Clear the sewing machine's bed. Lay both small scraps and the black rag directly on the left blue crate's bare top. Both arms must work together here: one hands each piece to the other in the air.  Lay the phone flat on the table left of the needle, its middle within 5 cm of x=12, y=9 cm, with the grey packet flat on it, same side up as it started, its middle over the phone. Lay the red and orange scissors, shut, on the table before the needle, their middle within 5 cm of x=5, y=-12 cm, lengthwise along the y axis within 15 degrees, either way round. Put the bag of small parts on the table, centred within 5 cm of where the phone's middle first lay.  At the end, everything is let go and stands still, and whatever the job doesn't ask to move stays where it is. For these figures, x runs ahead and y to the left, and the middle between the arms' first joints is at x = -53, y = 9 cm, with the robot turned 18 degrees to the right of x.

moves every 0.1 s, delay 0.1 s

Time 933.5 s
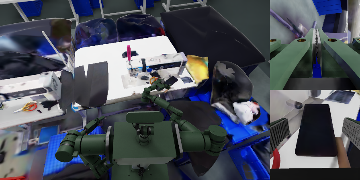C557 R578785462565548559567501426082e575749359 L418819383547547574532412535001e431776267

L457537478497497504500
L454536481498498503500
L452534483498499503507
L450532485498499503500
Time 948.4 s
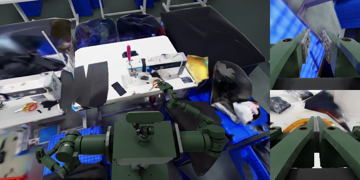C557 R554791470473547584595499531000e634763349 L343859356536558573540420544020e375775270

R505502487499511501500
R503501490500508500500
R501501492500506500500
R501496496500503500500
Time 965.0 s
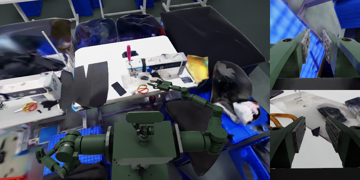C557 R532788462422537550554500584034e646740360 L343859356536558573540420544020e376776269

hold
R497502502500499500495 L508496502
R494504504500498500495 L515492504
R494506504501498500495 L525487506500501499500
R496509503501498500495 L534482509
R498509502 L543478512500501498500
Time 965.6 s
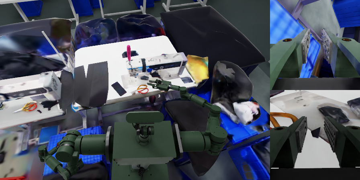C557 R530790464421537548552500585028e643741361 L351854358537558573540419543020e383777266

R499507501 L549474514500502497500
R500505500 L551473514500502498500
R500503500 L552472514500502499500
L551472514500502498500e539503501
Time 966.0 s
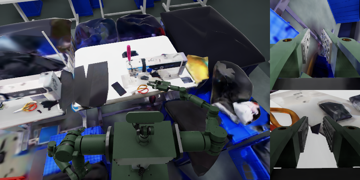C557 R530793464420537548551500586024e641743361 L373842365540556572539418542020e398778262

R500502500 L552471515500502499500e540503505
R500502500e497508497 L552471517500502499500
R500502500e497508497 L552472515500502498500
R500502500500500500495 L550469517501502497500
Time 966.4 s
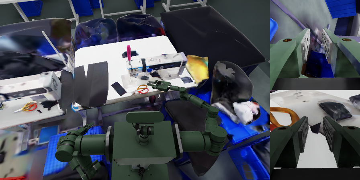C557 R530793464420537548551500586024e640745361 L395830372544556570539418541020e414778263

R500501499500500500495 L548469519501502496500
R500501499500500500495 L547467523503503496500
R500501500500500500495 L545464525504504495500
R500501500500500500495 L540463527505504494500e518504527
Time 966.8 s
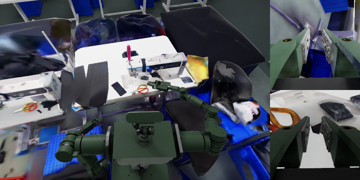C557 R529793464420536548551500586019e640745360 L416816381550551570536414537020e426778269

R501501500500500499495 L538462530506505493500e515505530
R501501501500500499495 L533461533507505492500
R500501501500500500495e497505498 L530459535508505491500
R500501500500500500495e497506497 L530458536508506490500
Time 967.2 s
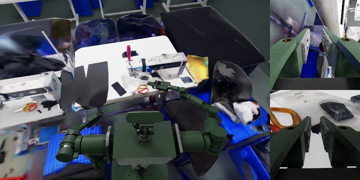C557 R529793464420537548551500586015e640745360 L432799395560538570528408526020e430780281

R500501500500500500508 L528459537508506490500
L529464537505508489500
L532469538502510488500
L526479531499510490500
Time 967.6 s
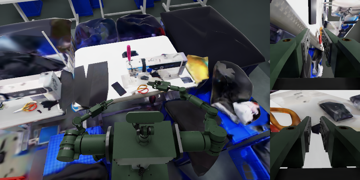C557 R529793464420536548551500586015e639746360 L445783411573521565514402515020e426783297

L520487523496509492500
R500495500 L514494515496506495500
R500490500 L509497510498503497500
R501485498500501500500 L510498510497504496500
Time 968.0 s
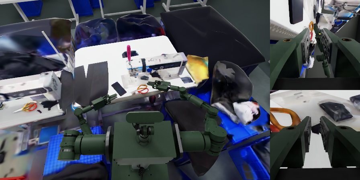C557 R529792464420537548551500586015e640745360 L453779420582515556506402518020e421783311

R502483496500502500500 L512498511496505496500
R502485494500504500500 L524497518495507495500
R502487492500506500500e515494494 L535497524494508493500
R502488490500506500500e514492494 L541497525496506495500
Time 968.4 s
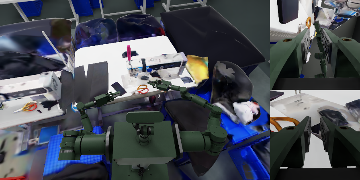C557 R530786462423537552556500583015e646741360 L461778427587512547500403525020e419781320

R502488490500506500500 L544498523497503498500
R502489490500506500500 L545499520
R502488491501506500500 L547500518
R502488491501506500500 L546501517
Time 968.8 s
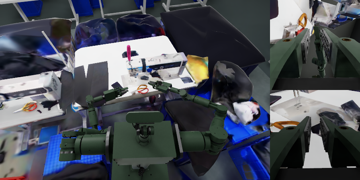C557 R531782457429537559564500577015e651734359 L481778437590511543498404529020e425776329

R501488490501506500500 L546501518
R500488491501505500500 L546500518
R499490492500504501500 L545500518e507490514
R498493496 L544501517e502490515
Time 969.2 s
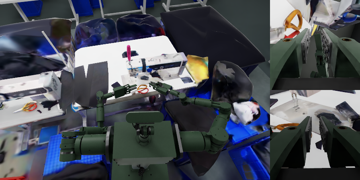C557 R533778454435538566571500570013e654728360 L501779446590511543498404529020e432771334

R497496499 L540501515
R498496501 L528499510
R498495501e500512495 L519499506
R498495501e500512495 L509500504e495499506
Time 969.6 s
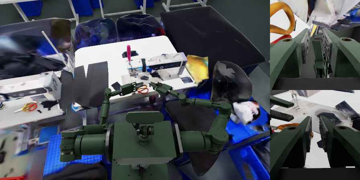C557 R533777453436537567572500569013e654728360 L515779452590511543498404529020e434767339

R498499500 L502500501e493502503
R499498501
hold
hold
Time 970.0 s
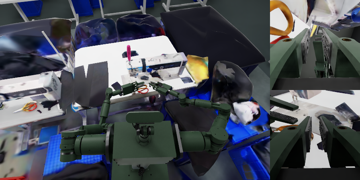C557 R532777453435537567572500570013e654730359 L517779453590511543498404529020e433767340

hold
hold
hold
hold
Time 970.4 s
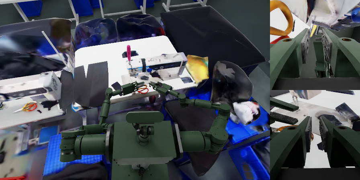C557 R532777453435537567572500570013e654731359 L517779453590511543498404529020e433767340

hold
R500504502500501500490
R501508503500502500490
R501514505500504500493
R500519508500505500500
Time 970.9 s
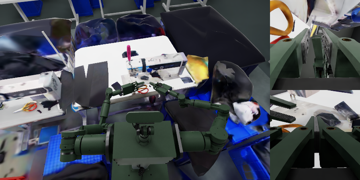C557 R533779454437537569574500568000e653734358 L517779453590511543498404529020e433767340

R499521507499505500500e486532492
R500522507499506500500e486534490
R500519504499504501500
R499514502500502500500
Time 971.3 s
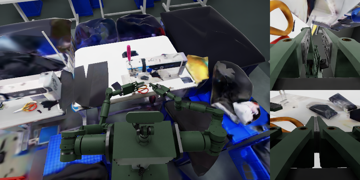C557 R533788458443537573579500562000e648745356 L517779453590511543498404529020e433767340

R500510501
R499508499
R500505500
R500502500
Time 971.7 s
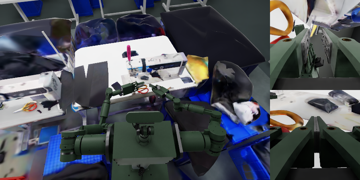C557 R533792458444537574580500560000e646748355 L517779453590511543498404529020e433767340

R500502500
R500502500e498507495
R500502500e498507495
hold
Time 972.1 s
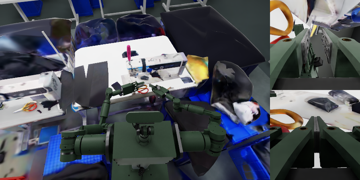C557 R533793458444537574580500560000e645750353 L517779453590511543498404529020e433767340

R502502499500502500500
R504502497500503500500
R506501495500505501500
R508501495500506500500
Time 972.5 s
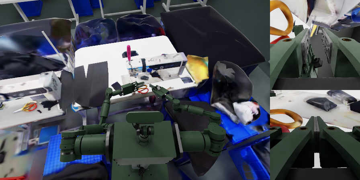C557 R534793458447536576582500557000e645752352 L517779453590511543498404529020e433767340

R507502495499506500500
R506502495499506500500
R505501495500505500500
R505501496500504500500
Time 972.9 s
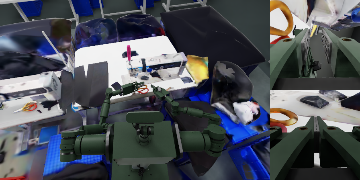C557 R537793456454537581587500549000e644754351 L517779453590511543498404529020e433767340

R502498498
R500494499
R499491497502502501523
R499490494505505503523
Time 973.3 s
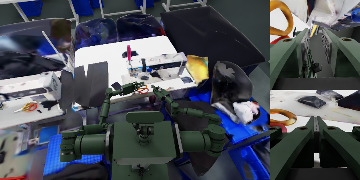C557 R539791455457536583589500546001e644755350 L517779453590511543498404529020e433767340

R498494493504504503533
R498498495502503501518
R499499498501502501510
R498499499
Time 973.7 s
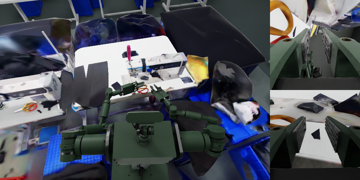C557 R538789453461531587591500541033e642759347 L517779453590511543498404529020e433767340

hold
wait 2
R500502501502500501500
R500504503505500502500
R500507505507500502495
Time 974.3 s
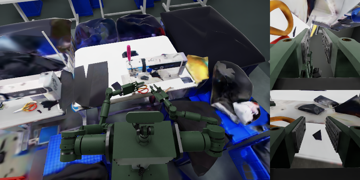C557 R538789453460527588591501541034e641761346 L517779453590511543498404529020e433767340

R499508506508500503495
R500509503504501502495
R501509500
R499504500
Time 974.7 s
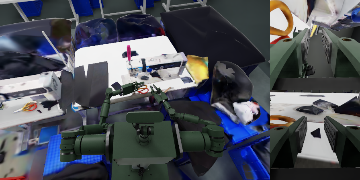C557 R538792455460519590592500540029e639765342 L517779453590511543498404529020e433767340

R499502500
R500502500
R500503500
R500502500
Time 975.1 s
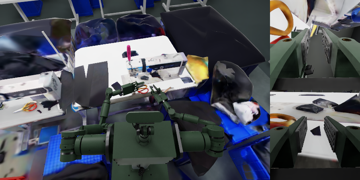C557 R538793455461519590592500540029e638766342 L517779453590511543498404529020e433767340

R500502500
hold
hold
hold
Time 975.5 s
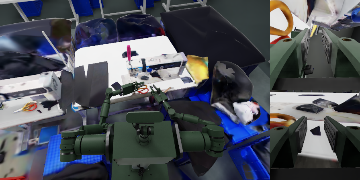C557 R538793456461519590592500540029e638766342 L517779453590511543498404529020e433767340

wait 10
R500500498
R500499497
R500499497
R500499498
R500501499
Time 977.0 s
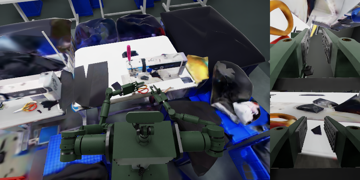C557 R538793455461519590592500540029e638766341 L517779453590511543498404529020e433767340

R500502499
R500502500
R500502500
hold
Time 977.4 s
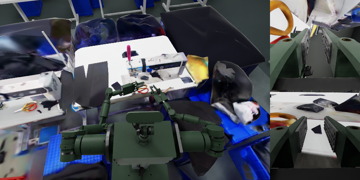C557 R538793454460519590592500540029e638766341 L517779453590511543498404529020e433767340

hold
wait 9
R500501500501500500495
R500501500501500500495
R500502500500500500495
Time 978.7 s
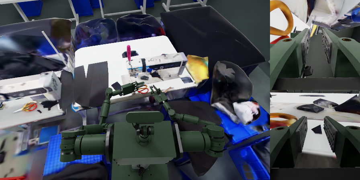C557 R537793454460518590591500540026e638766341 L517779453590511543498404529020e433767340

R500501500500500500495
R501501500500500500495
R501501500500500500495
R500501500500500500495
